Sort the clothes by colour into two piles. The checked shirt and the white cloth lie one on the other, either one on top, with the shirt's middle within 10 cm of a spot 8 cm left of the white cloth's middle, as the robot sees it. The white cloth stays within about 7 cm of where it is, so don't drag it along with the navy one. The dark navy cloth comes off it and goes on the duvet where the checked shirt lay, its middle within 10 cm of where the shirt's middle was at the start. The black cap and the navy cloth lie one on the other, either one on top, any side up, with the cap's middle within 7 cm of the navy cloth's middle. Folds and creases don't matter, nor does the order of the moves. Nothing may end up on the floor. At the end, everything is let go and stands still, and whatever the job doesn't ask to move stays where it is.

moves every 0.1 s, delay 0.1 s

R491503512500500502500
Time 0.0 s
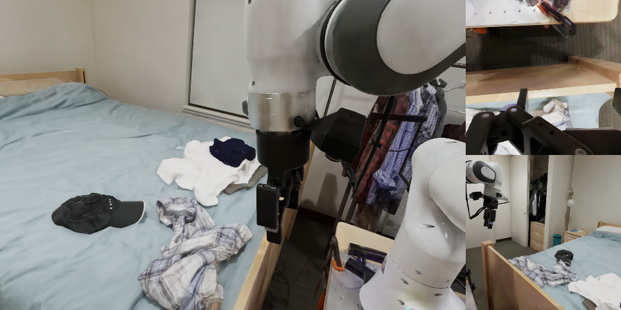C524 R528568334521598497454507412088e629467333

R483506524501500503500
R475508536501500504500
R479508533501499503500
R477508536500499503493
R473508537501499504493
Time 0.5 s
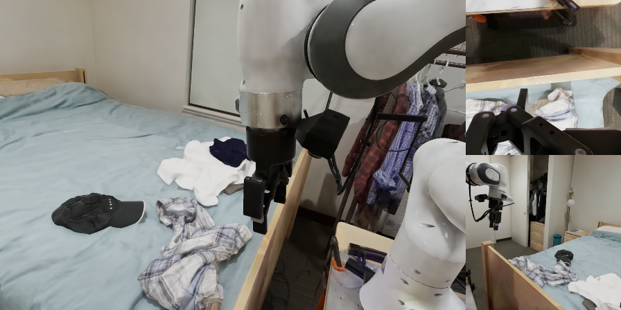C524 R523570343517599497452505412087e625465334

R469507541501499505495
R475505534501498503500
R474505535501498503500
R471505537501498504500
R468506541501498505500
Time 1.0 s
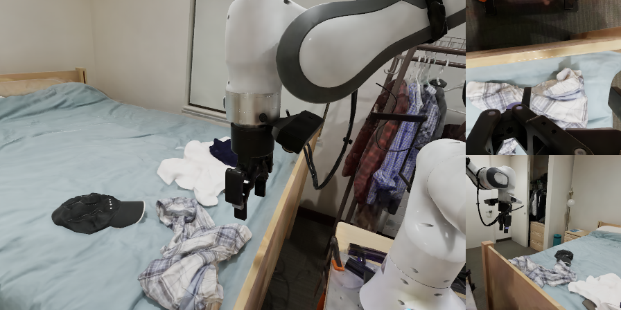C524 R514573355511599498451504413081e617464336

R474505534501498503500
R474505535501498503493
R472506537501498503493
R470506540501498504495
R474505535501498503500
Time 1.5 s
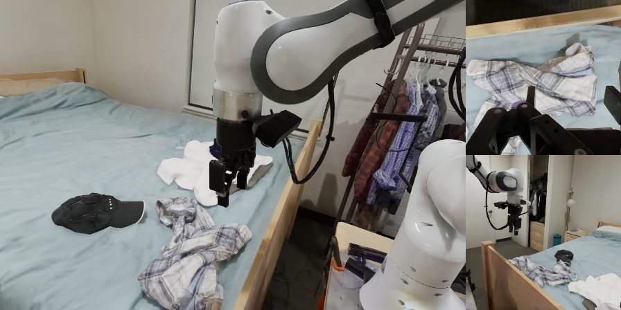C524 R507576365507600499451502413074e610462340

R476505533501498503500
R478504529501498503500
R480503526502498503500
R482502524502498502500
R485501521502498502500
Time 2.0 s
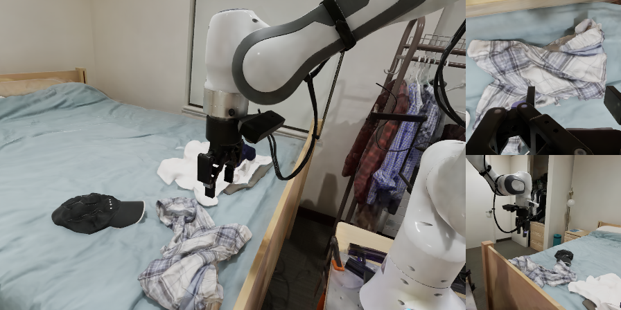C524 R500578375503600499451500413074e602462344

R487501519
R488500517
R489500517
R489500516501498502500
R489500516
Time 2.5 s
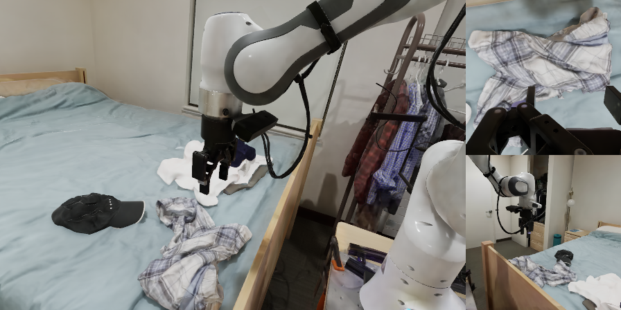C524 R497579379502600499451500413074e599462346

R491500514
R493499512
R495498510
R495498509
R496498508
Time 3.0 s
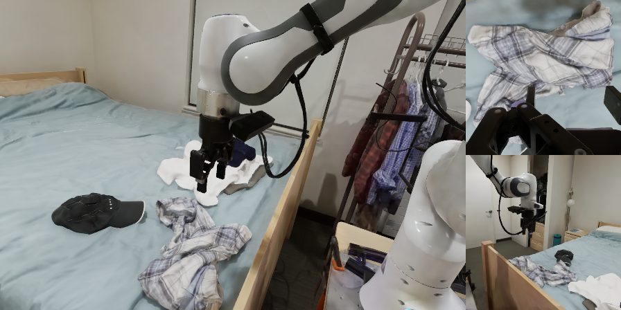C524 R496580381501600499451500413074e598462347

R497498507
R498499505
R499500502
hold
hold
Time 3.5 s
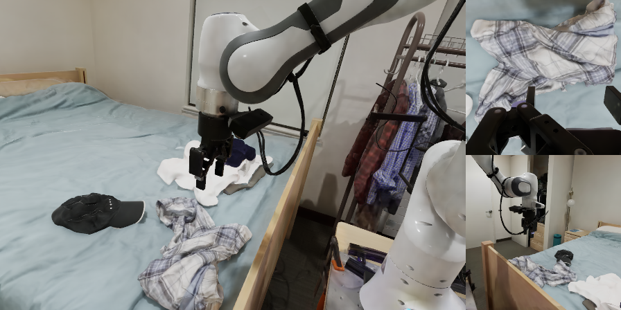C524 R495579383500600500453500412074e596462347

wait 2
R496514500500504500491
R492528501500507500491
R490539501500509500493
R490548500500511499495
R490551500500513499494
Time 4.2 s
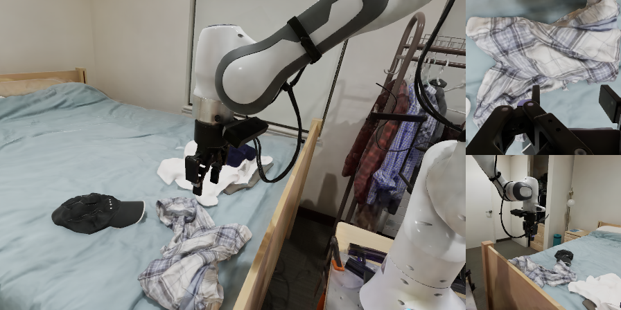C524 R492585384499600500449500414065e592463350

R490549499500513499500
R489548498500513499495
R488547498500513500495
R487545498500512500500
R487546498500512500495
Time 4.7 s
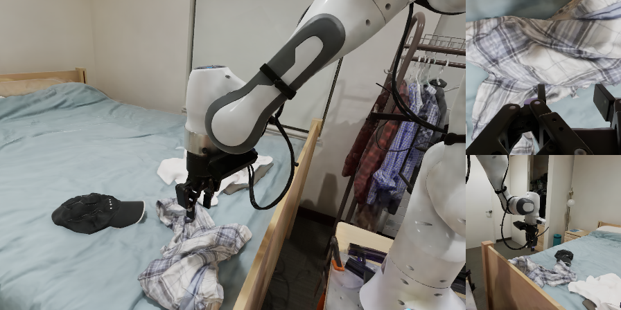C524 R489605385500600500438500422055e578468357

R487547498500512499495
R487545498500511499500
R490543499500509499500
R492538499500506500500
R495532499501505500500
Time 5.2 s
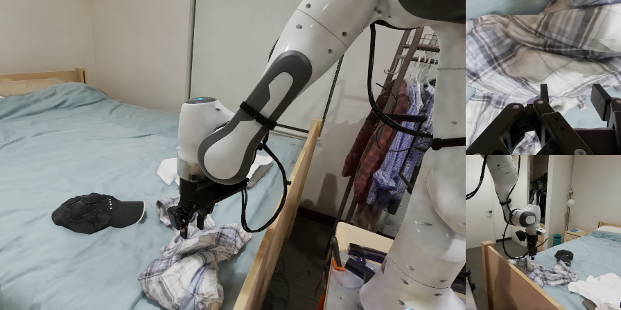C524 R486622385500600500431500428050e566474363

R496526498501504500500
R497518497501503500500
R497514497501503500500
R498511498501503499500
R499512497501503499500
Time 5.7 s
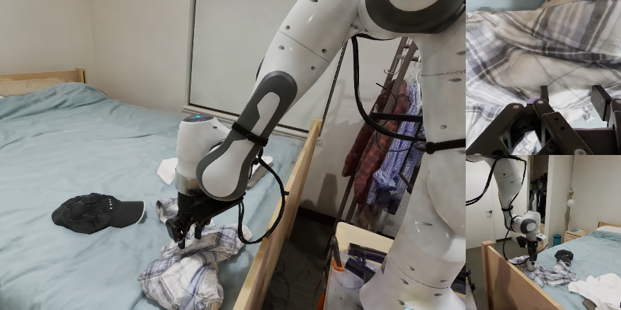C524 R485629385500600500431499428050e560478366

R500513497501503499500
R500515497501503499500
R501517497501503499500
R501516497500503499500
R501514497500503499460
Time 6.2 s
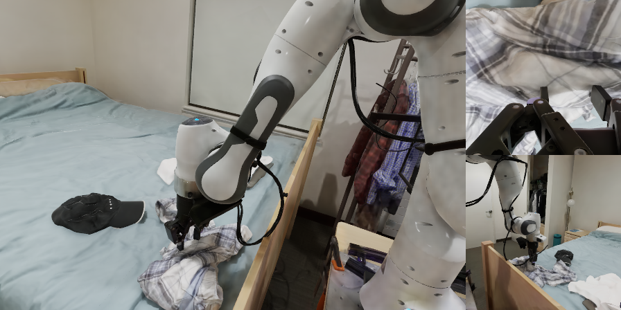C524 R484630385499600500431500428050e559479366

R502513497500503499460
R503513496500503499460
R506514495500503498463
R508514495500503497472
R508513493500503497481
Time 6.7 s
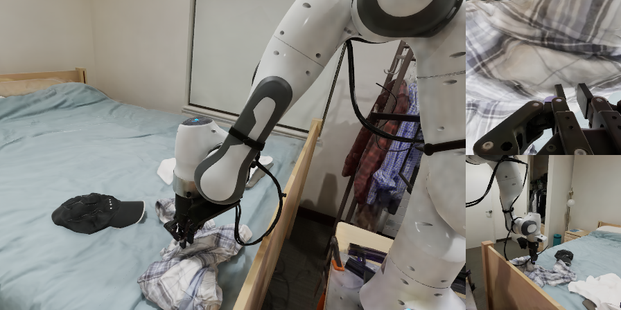C524 R483631386498600501430499428016e558479366

R506512491500502498489
R506511490500502498489
R505511490500502498489
R505511490499502498490
R505511490
R505511490
R505511490
R505511490
R505511490
R505511490
R505511490
R505511490
R505511490
R505511490
R505511490
R505511490
R505511490
R505511490
R505511490
R505511490
R505506490
R505501490
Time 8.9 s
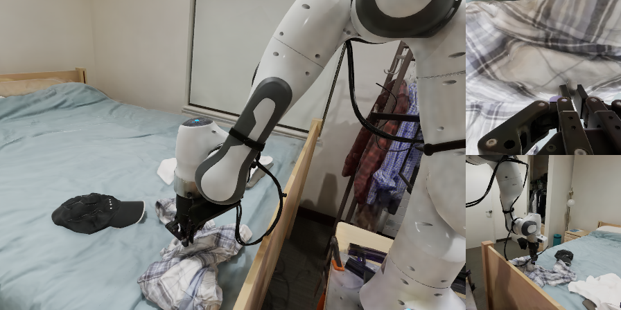C524 R483631387498600501430499429011e559479366

R505491491
R505481491
R503458492
R501437493
R500420494
R499410496
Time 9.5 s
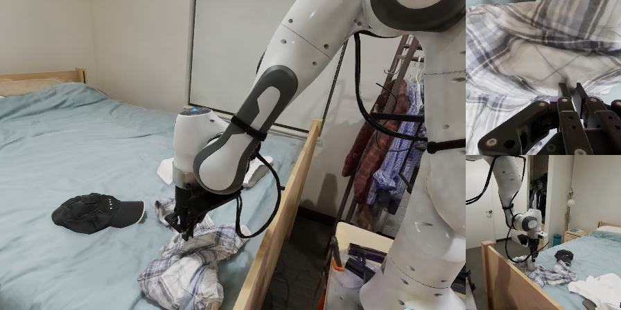C524 R482620387500600502429501429010e565475363

R501407496
R503408496
R504410495
R503412495
R502414498
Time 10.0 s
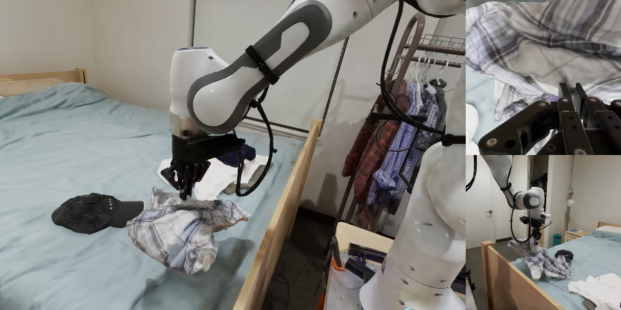C524 R480592389500600503429502429010e578467357

R501416501
R501419511497501499491
R501422519497500500491
R502431533498495500491
R502439544498489500491
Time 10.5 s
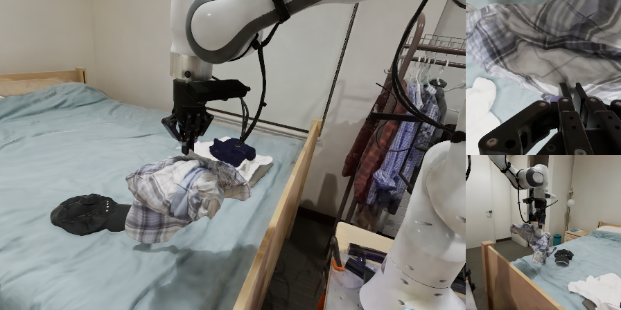C524 R479561398500600504430503429010e587464353

R503455547499487500491
R503469545499487500491
R502479542500487499491
R500487528499490499491
R500490529500490498491
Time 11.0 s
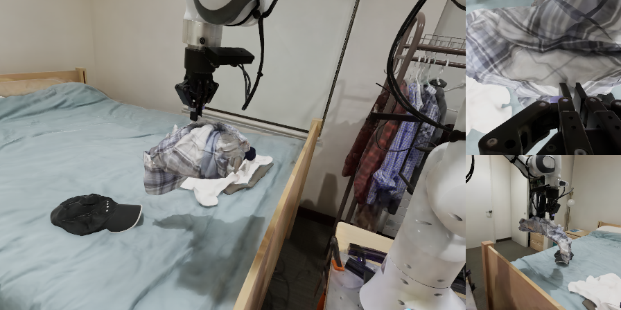C524 R481550417497600505442503419010e587465357

R500491532500490498491
R501491538501489499491
R501491531500492499491
R501491533501492499491
R500491536501491499491
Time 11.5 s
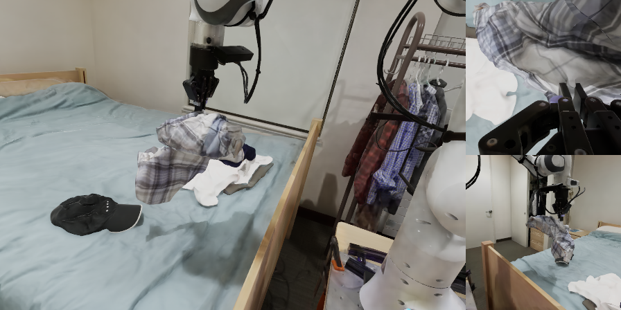C524 R482549429497600506451504413010e584466361

R500491541501490499491
R500492533501492500491
R500492534501492500491
R499492535501491500491
R498491540501489500491
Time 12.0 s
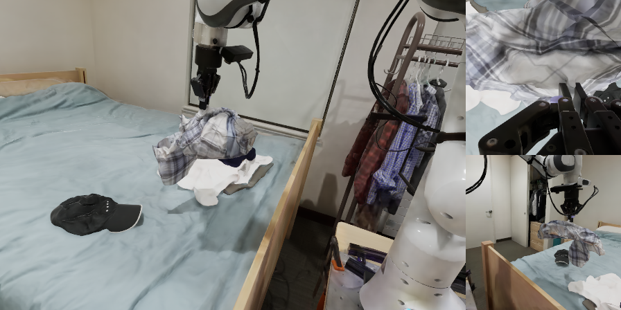C524 R483549445497600508461506408010e580469366

R497492532501492500491
R497492534501492500491
R497492536501491500491
R497491542501489501491
R497491534500492501491
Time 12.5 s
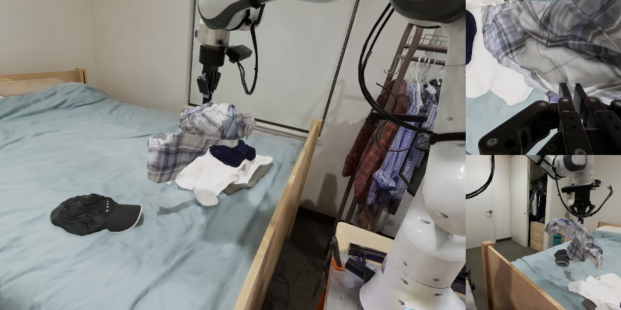C524 R484549458496599510471509405010e576471372

R497492535500492501491
R496492535500491501491
R495491539500490501491
R495491530499492501491
R495493531499491501491
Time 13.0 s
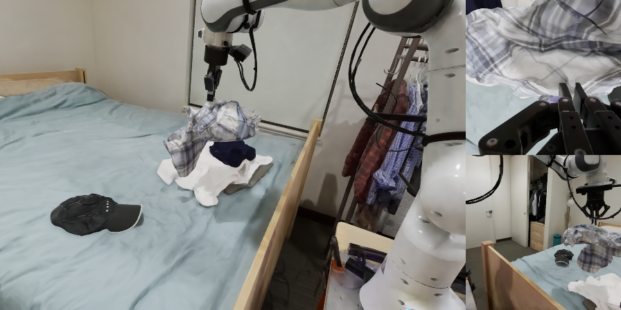C524 R486549474495599513482512402010e573476379

R494495533499490502491
R494495538499489502491
R494495529498491502491
R494502529498490502491
R493509528498489502491
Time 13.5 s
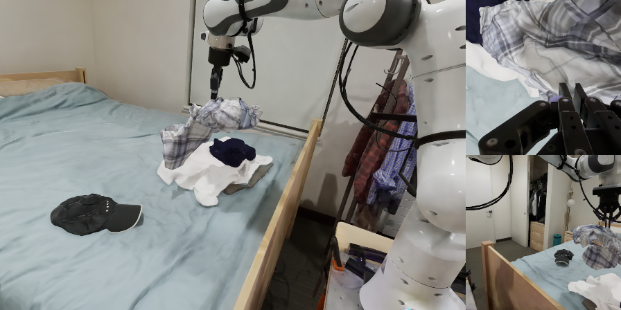C524 R488551490494599515495515401010e569483388

R494514531499487503491
R493510523498490503491
R492516517497494503491
R491522511496497502491
R491530509494498502491
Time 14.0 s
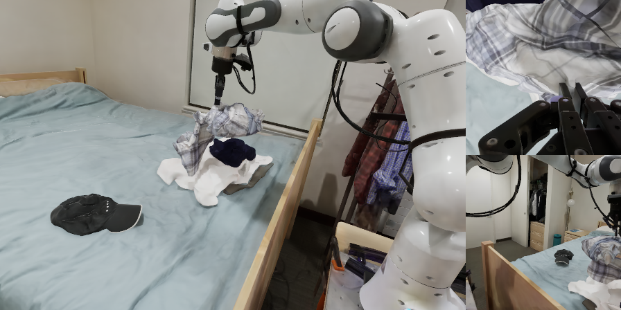C524 R491560500495599514505514401010e567490395

R490522505495499502491
R491525501495499502491
R492528496495499502491
R493533492494500502491
R492525492495500503491
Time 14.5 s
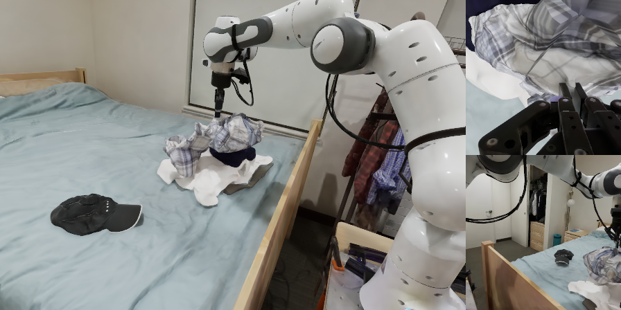C524 R493575502499600509506509401010e564497400

R493528491496500503491
R494532490496500502491
R496537488495500502491
R496529489496500502491
R496532489496500502491
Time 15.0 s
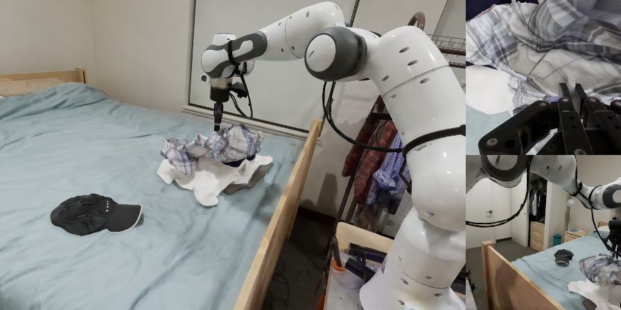C524 R494588500502600504506504400010e563501402

R495534490497500503491
R495535491497500503491
R496533491497500503491
R495522495498501503491
R494517497498501504491
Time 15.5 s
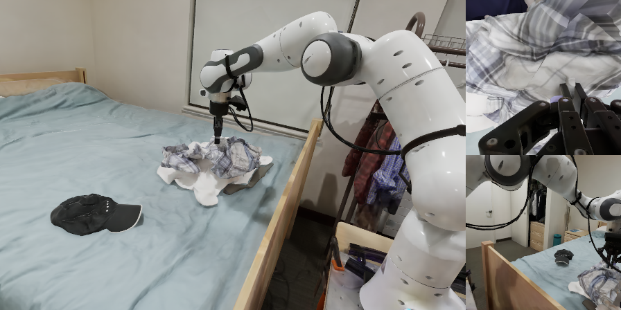C524 R495601497503600501507501400010e562503403

R494514497499501504491
R494513497499501504491
R494513497499502504491
R494513497500502504491
R494513498500502505491
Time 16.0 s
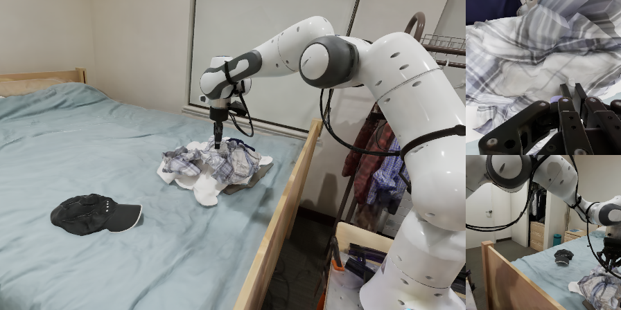C524 R496604497504600501508500400010e562504404

R494514497500502504491
R494514496499502504491
R494512496499502504491
R494510496499502504491
R494509497499503504491
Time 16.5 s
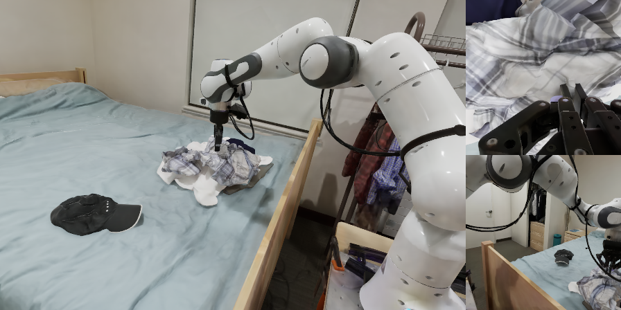C524 R496606497503600501508501400010e562504404

R493508497499503504491
R493508497499503504491
R493508497499503504491
R494507497499502503491
R494506497499502503491
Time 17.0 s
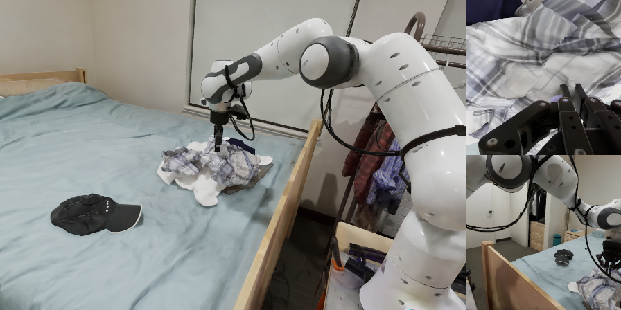C524 R496607497502600501508501400010e562504404

R494505497499502503491
R494505497499502502491
R494504497
R494504497
R494504497
R494504497
R494504497
R494504497
R494504497
R494503497
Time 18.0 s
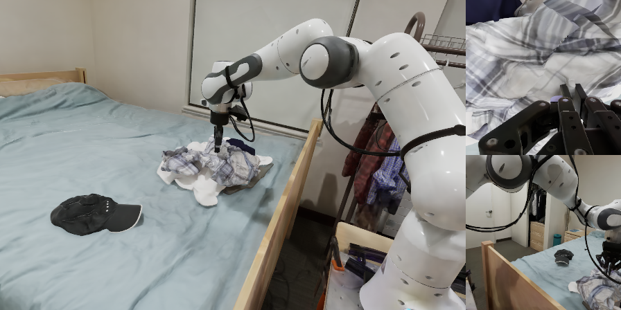C524 R496608497502600501507501400010e562504404

R494503497
R494503497
R494503497
R494503497
R494503497
R494503497
R494503497
R494503497
R494502497500502502540
R494502497500503502540
R495497498500507502540
R499493498499510502540
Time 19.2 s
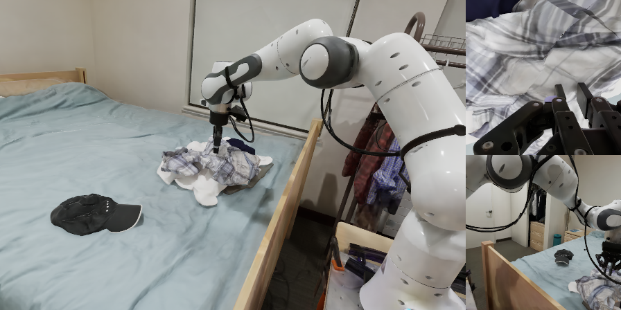C524 R494608496500600501505501400024e562505404

R503483500500516502540
R506474501500521502540
R509467501500524502535
R511461500500525502526
R511459498500526502518
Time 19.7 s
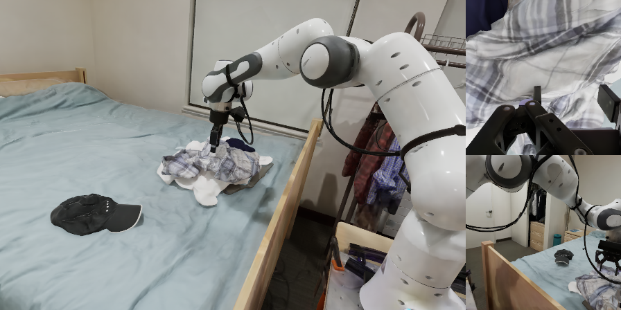C524 R493605498495600501479500402071e563503403

R511459496500526502509
R512463494500526501500
R513466494499526501500
R514469495500526501500
R514470496500526501500
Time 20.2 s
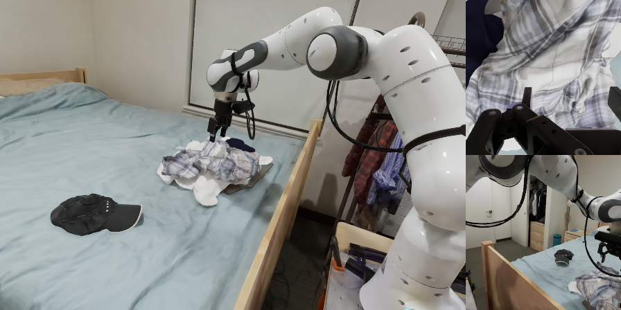C524 R495597500491600503450498413081e565499402

R516472497500526501500
R517473497500526502500
R518475499500526502500
R520476500499527502500
R521478501499527502500
